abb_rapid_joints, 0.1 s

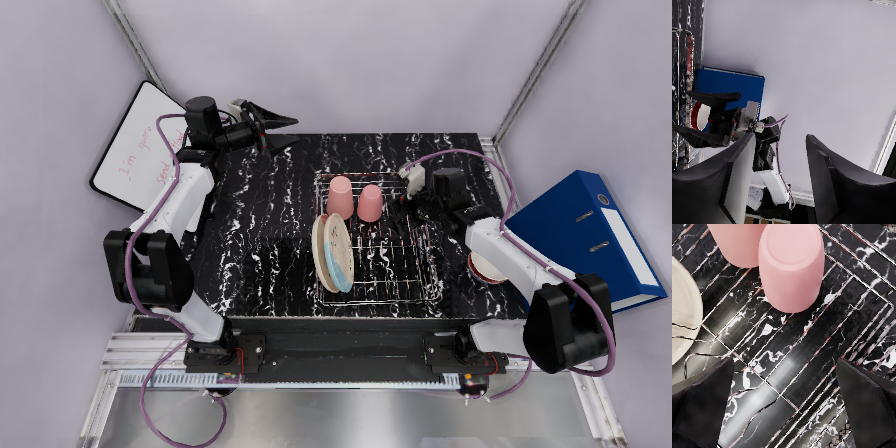R joints 16 77 49 -13 -23 -15, 331 -149 144, 57 57 -59, 68 -73 -4, 86. L joints -4 96 81 2 54 -89, 427 122 354, 52 -85 -12, 19 -2 98, 42. Camera -120 11 854, 51 1 -86, 0 -100 -1
T_ROB_R: MoveAbsJ [15.7,77.3,49.3,-12.9,-22.9,-15.0], vmax, fine, tool0;
T_ROB_R: g_MoveTo 85.7;
T_ROB_L: MoveAbsJ [-3.9,95.6,81.2,2.2,54.3,-89.2], vmax, fine, tool0;
T_ROB_L: g_MoveTo 42.3;

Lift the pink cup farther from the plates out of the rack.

T_ROB_R: MoveAbsJ [18.5,80.2,50.5,-5.2,-18.6,-11.6], vmax, fine, tool0;
T_ROB_R: g_MoveTo 87.0;
T_ROB_L: g_MoveTo 42.0;
